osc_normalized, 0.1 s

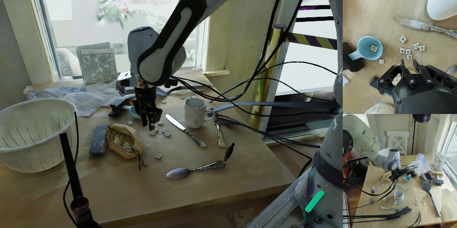R 559 150 40, -3 -1 -100, -99 -11 3, 37. Camera -61 539 558, 65 -53 -54, -63 -78 0

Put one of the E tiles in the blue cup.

[0.001, 0.000, -0.022, -0.002, 0.000, 0.013, 0.15]
